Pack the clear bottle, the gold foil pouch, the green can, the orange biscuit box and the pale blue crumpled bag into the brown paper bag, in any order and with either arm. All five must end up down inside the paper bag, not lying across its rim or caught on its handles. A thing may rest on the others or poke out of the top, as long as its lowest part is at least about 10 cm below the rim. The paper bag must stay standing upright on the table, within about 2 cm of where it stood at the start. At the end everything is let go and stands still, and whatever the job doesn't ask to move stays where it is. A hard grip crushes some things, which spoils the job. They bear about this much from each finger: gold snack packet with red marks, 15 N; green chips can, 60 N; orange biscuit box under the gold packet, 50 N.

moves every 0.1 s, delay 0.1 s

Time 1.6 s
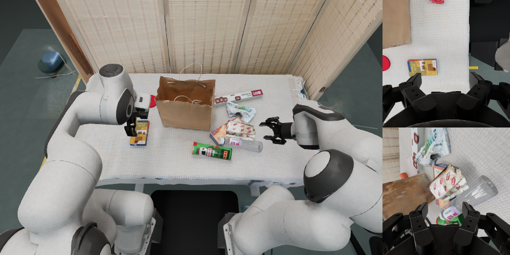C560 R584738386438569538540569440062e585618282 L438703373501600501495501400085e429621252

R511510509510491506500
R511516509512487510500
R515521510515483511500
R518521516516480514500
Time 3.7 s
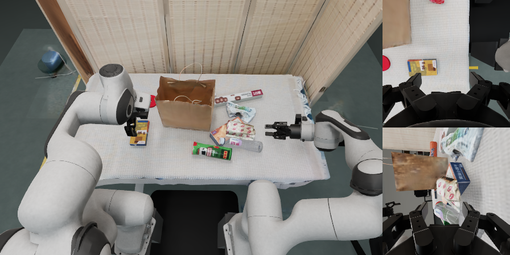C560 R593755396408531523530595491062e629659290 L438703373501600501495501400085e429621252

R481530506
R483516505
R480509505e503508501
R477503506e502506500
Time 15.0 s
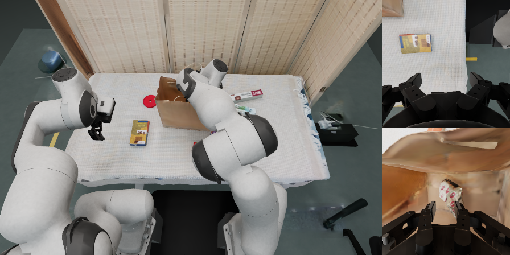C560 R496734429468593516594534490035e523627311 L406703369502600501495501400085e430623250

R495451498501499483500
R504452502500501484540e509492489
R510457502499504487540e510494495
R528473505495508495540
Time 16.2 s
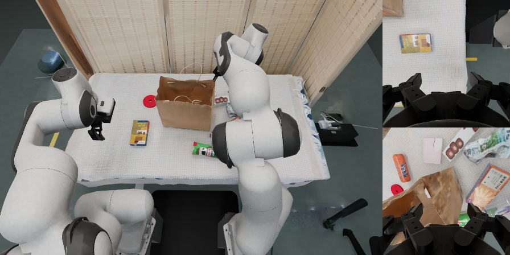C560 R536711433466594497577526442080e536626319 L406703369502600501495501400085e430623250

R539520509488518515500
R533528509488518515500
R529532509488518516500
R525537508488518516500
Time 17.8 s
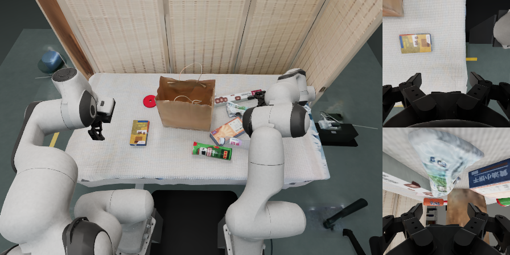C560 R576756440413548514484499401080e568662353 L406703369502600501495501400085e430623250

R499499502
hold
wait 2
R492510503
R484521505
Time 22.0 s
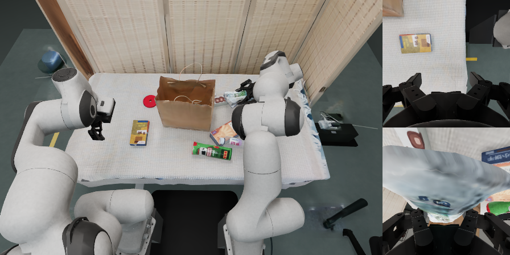C560 R559741442424565501515519403058e555648346 L406703369502600501495501400085e430623250

R494455497510485487490
R492447497512482485490
R491442498513481484490
R492444497512482484490
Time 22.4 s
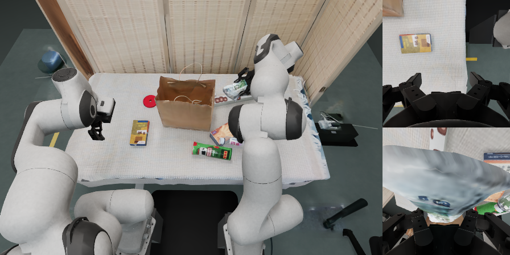C560 R556721441438579496542528414058e550638338 L406703369502600501495501400085e430623250

R494448497512482484490e498476472
R491448498513481484490e500477471
R484454497513481484490
R479462496513482484490
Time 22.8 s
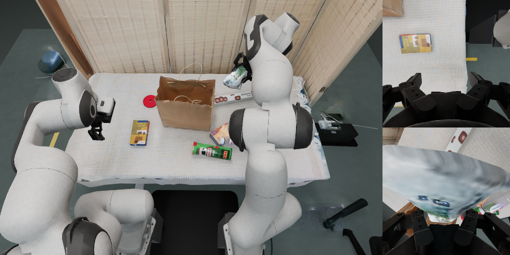C560 R552699440459591498570530435058e548628326 L406703369502600501495501400085e430623250

R467479494513482484490
R460487492513482484490
R453497490513482484490
R448502491513482484490
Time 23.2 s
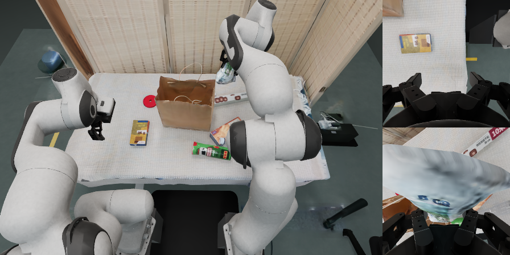C560 R538689438481598507590520462057e545621314 L406703369502600501495501400085e430623250

R447506491513482485490
R448506491513483485490
R454506492512485487490
R458507492510486488490
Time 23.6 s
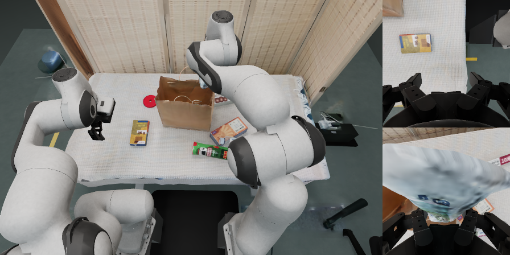C560 R515691435499597522599503490057e544618305 L406703369502600501495501400085e430623250

R472510496507490492490
R482511498505494495490
R495513500502498498490
R499514501
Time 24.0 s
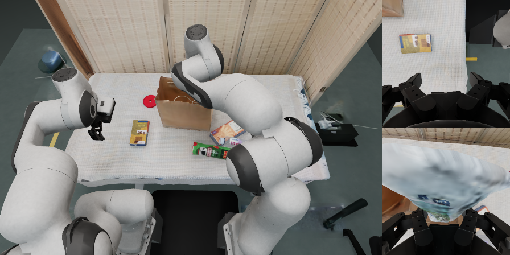C560 R504695433506595531600493504057e542617303 L406703369502600501495501400085e430623250

R501528501498500499490
R500542501497499499490
R500552501497498499490
R499550502
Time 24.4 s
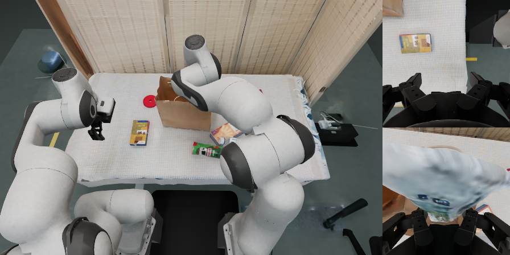C560 R505708432507596528599491505057e538619306 L406703369502600501495501400085e430623250

R499546500498499501490
R499546500497499500490e490510518
R500545501497499499490e490512520
R500542502497500499490
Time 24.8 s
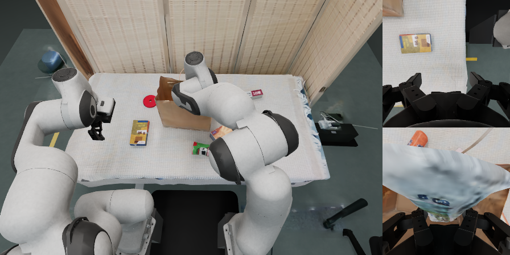C560 R505728432508597524599490507057e533623312 L406703369502600501495501400085e430623250

R500538500
R498537500497500500490
R500532501
R500528501498500500490
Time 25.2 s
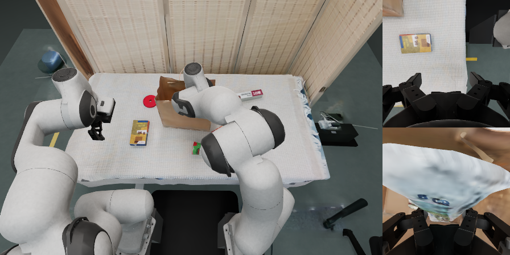C560 R505744431509597520599489507057e528628318 L406703369502600501495501400085e430623250

R499521502
R499519502
R499510503
R499504502
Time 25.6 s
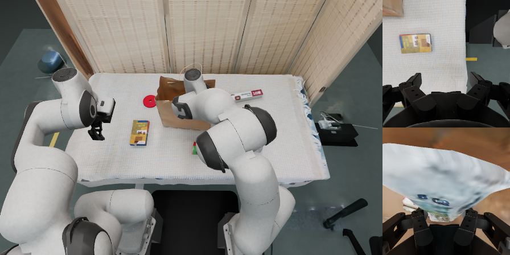C560 R505753431509598519599489507057e525632322 L406703369502600501495501400085e430623250

R499499501
hold
hold
hold
R500499500500500500514
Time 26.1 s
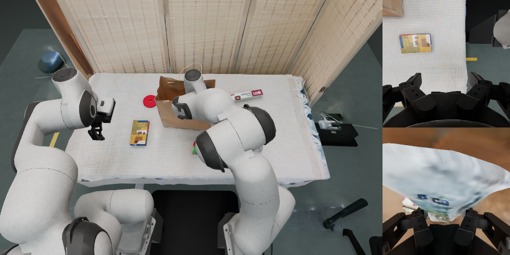C560 R505753431509598519599489507057e525632322 L406703369502600501495501400085e430623250

R500499500500500500513
R500499500500500500513
R500500500500500500507
hold
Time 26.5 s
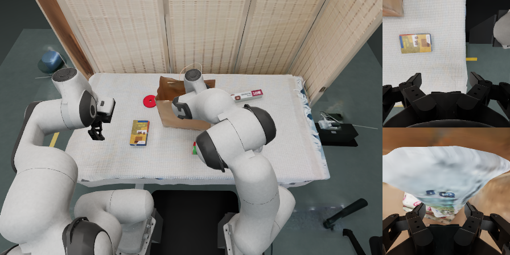C560 R505753431509598519599489507070e525632322 L406703369502600501495501400085e430623250

hold
R498481497
R497462493
R496444490500502501500
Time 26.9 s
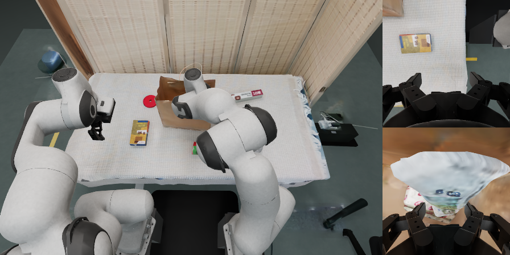C560 R505749431509598520599490507070e527630320 L406703369502600501495501400085e430623250

R498443490500503502500
R499444493500505503500
R500441495500506503500
R504438494500505503510
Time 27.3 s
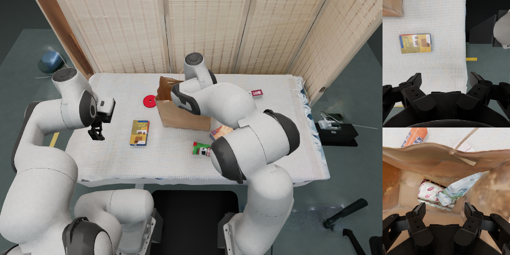C560 R503725428505598520600494502070e535622310 L406703369502600501495501400085e430623250

R509439493501505503510
R518444489501504503507
R525445487500503502500
R532447483
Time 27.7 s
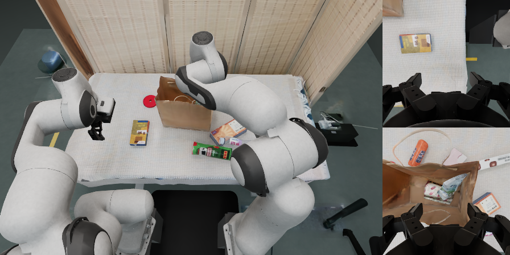C560 R508700425502598521600499496080e547616301 L406703369502600501495501400085e430623250

R535448483
R536452482
R537455483499501500500
R537469483497504503500
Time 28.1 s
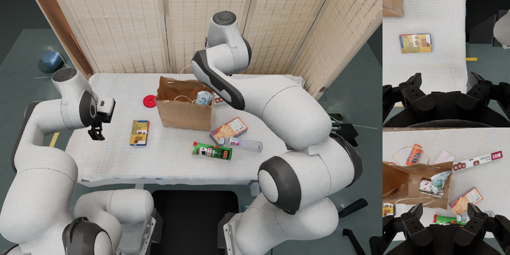C560 R522678417501598520600500495080e559613291 L406703369502600501495501400085e430623250

R537481483495506505500
R536506483492511508500e509500488
R535522482489514511500e506500492
R534540483487516514500
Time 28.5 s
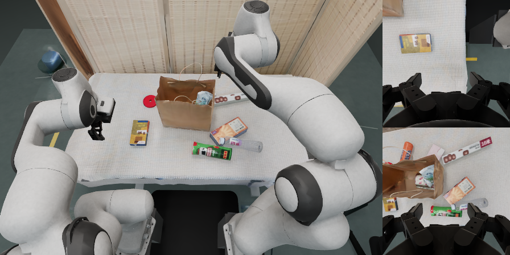C560 R538674410494599512598508482080e566613285 L406703369502600501495501400085e430623250

R533545483487517516500
R534549483486519516500
R534550485486520516500
R533550486486519516500
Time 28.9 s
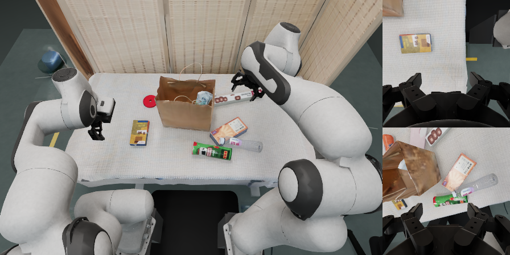C560 R552692401473596496586522453080e568614285 L406703369502600501495501400085e430623250

R533550485486518517500
R534549485486519517500
R535549486485519516500
R534549486485519516500
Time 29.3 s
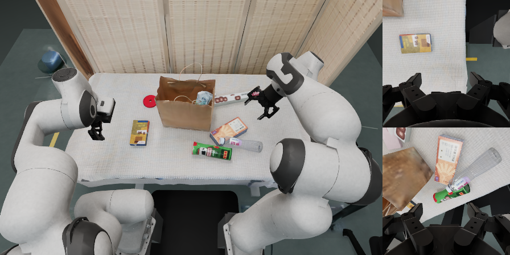C560 R567712394448585488562528426080e565615296 L406703369502600501495501400085e430623250

R534549487486519516500
R535549487487519516500
R535548486486519516500
R535548487486518517500e522543560
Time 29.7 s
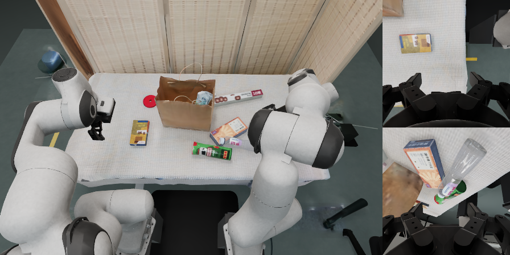C560 R581733386427568490531521407080e560624320 L406703369502600501495501400085e430623250

R536548488486518516500e535547552
R530539491488516514500
R525530493490513511500
R514519498493508507500
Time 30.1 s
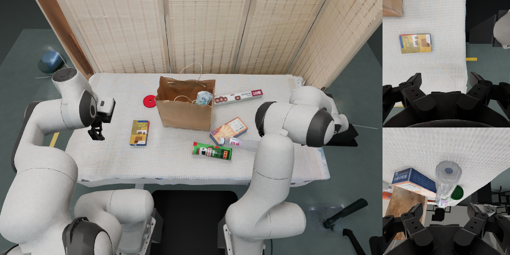C560 R594751380413548500503506400080e572641339 L406703369502600501495501400085e430623250

R512515499495506505500
R508509499497504503500
R506507499498502502500
R502503500
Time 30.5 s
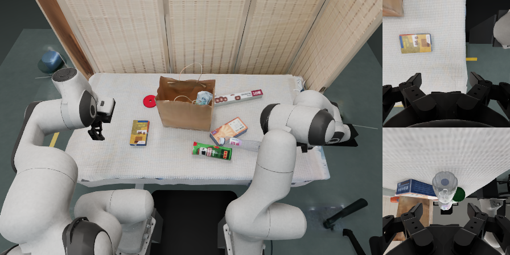C560 R598757379409542504495500400080e578649343 L406703369502600501495501400085e430623250

hold
hold
hold
hold
R489513501
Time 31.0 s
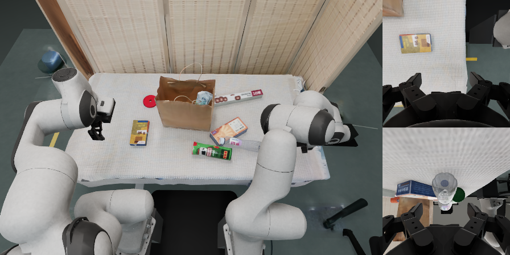C560 R598757379409542504495499400080e578650344 L406703369502600501495501400085e430623250

R478526502
R472534502
R475529502
R482518502
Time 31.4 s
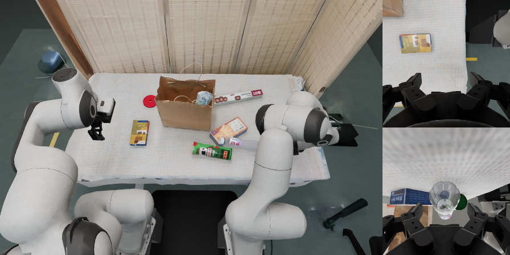C560 R590767380409542504495499400080e575652347 L406703369502600501495501400085e430623250

R484514500
R490509499
R496504500
R502500500500500499460
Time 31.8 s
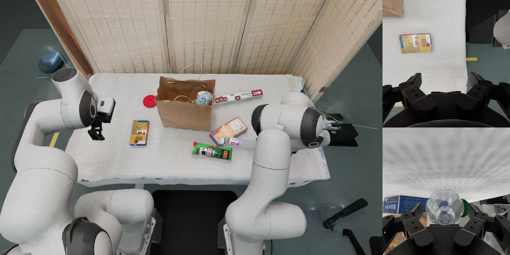C560 R584772380409542504495499400080e573654348 L406703369502600501495501400085e430623250

R501500500500500500460
R499501499500500500460e503497498
R499501499500500500460e503497498
R500501499500500499460
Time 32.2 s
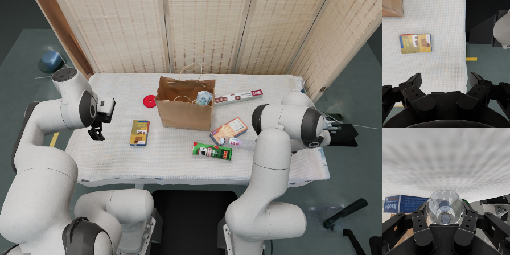C560 R584771380409542504495499400056e573654348 L406703369502600501495501400085e430623250

R500501500500500500460
R498501500500500500460
R499501500500500500460
R499484500
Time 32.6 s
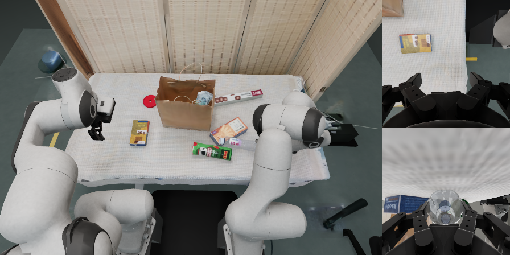C560 R585771380409542504495499400055e573652347 L406703369502600501495501400085e430623250

R498467501
R490449505502498494490
R482444508503496488490
R476454508503496486490
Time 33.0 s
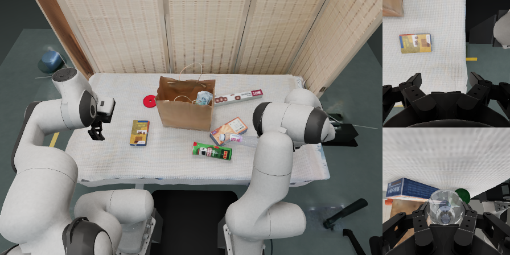C560 R583758382412547504497501400055e570642340 L406703369502600501495501400085e430623250

R477463506502496488490e483457453
R489477502502498492490e496473465
R493481502501499495490
R495488501501499497490
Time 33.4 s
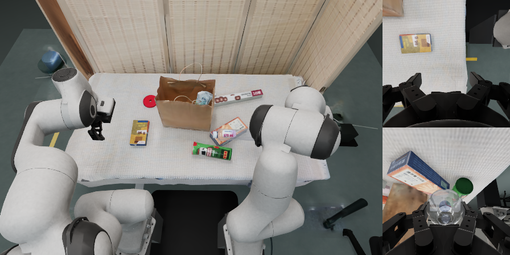C560 R575744385420560501502505400055e562626324 L406703369502600501495501400085e430623250

R496493501
R498495500
R500497499
R500498499
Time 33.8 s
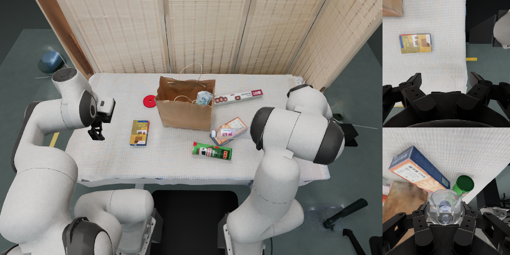C560 R574742385421562501503505400055e561624320 L406703369502600501495501400085e430623250

hold
hold
R501498500
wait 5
R496492501501499497490
R491484503501498494490
R484472506502498490490
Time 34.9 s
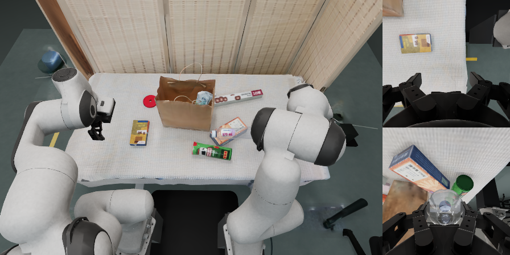C560 R573740386423563500505506400055e562622317 L406703369502600501495501400085e430623250

R481467506503497489490
R477457508504496485490
R473449509504495483490
R470444512505494481490
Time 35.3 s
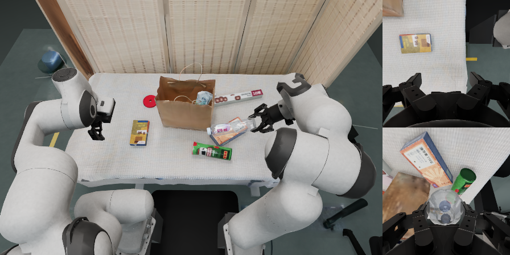C560 R565724389435576499512509401055e565615296 L406703369502600501495501400085e430623250

R471447510504494481490
R473450511504495481490
R471447512504495482490
R472446511504495482490
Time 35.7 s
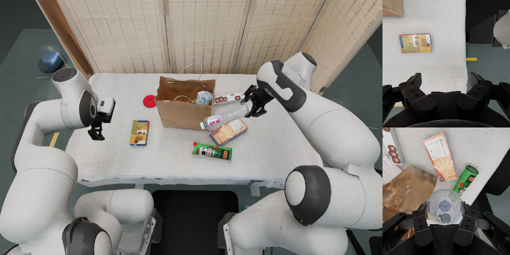C560 R553701394458591500523511403055e571614278 L406703369502600501495501400085e430623250

R473446511503494482490
R472446512504494482490
R472446513504494482490
R472450516504494481490
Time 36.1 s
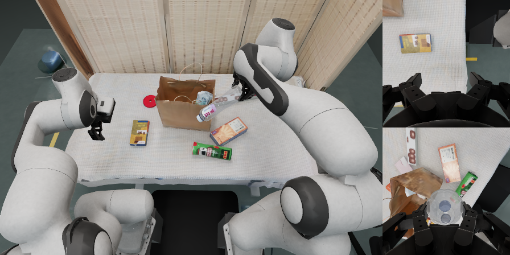C560 R542678399482598504534510407055e567613278 L406703369502600501495501400085e430623250

R471454519504494480490
R468465527505494478490
R466472532505493477490
R464484539505493476490
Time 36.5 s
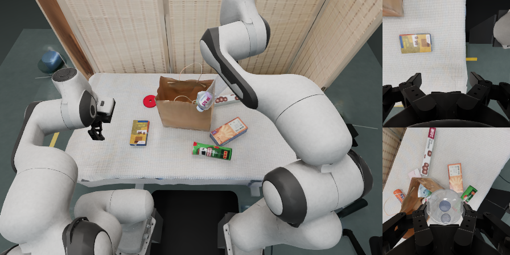C560 R530661408512599511545505411055e557613287 L406703369502600501495501400085e430623250

R464490543505493476490
R467496542505493478490
R470499539505494479490
R479503527503496485490
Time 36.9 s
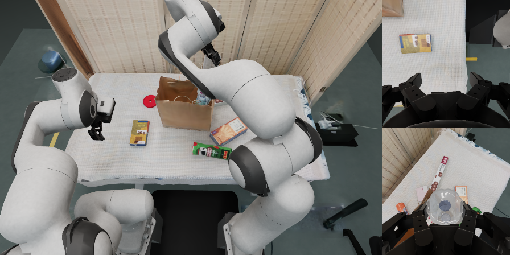C560 R516657425542588521554494416055e542618304 L406703369502600501495501400085e430623250

R485507518501497490490
R494511507500499496490
R498513502
R498532497499502499490
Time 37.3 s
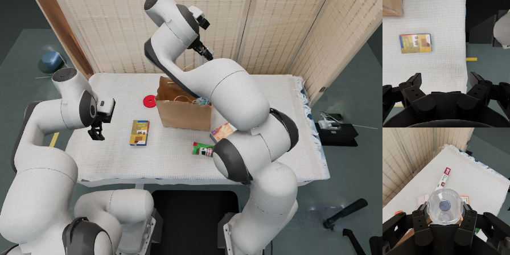C560 R512660431552582524555489417055e535622312 L406703369502600501495501400085e430623250

R498548497499504499490
R499558497499505499490
R499554499499504499490
R499550497498504499490
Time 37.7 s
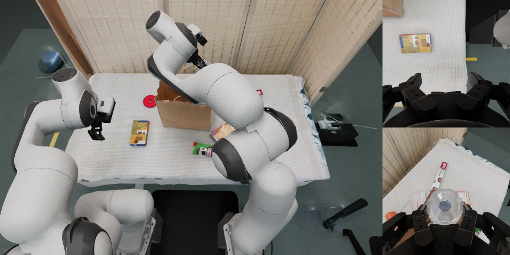C560 R512679430555581519549486414055e534623313 L406703369502600501495501400085e430623250

R498552497499504499490
R497554497499504499490
R499553497499503499490
R499544497499503500490e497508512
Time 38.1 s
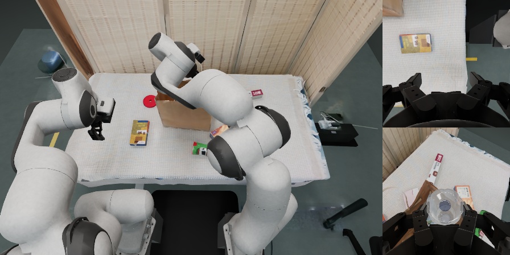C560 R512700428558580514543484411055e532625316 L406703369502600501495501400085e430623250

R498540497499502500490e499507511
R499530498
R499525498
R498521498
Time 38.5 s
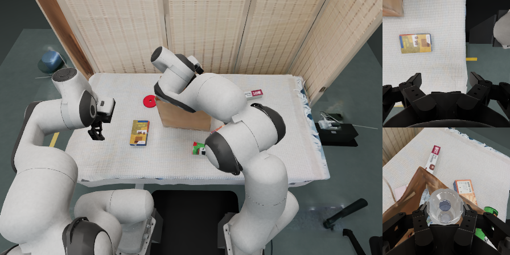C560 R513714427559580511541482410055e531628319 L406703369502600501495501400085e430623250

R499521498
R499514499
R499506500
hold
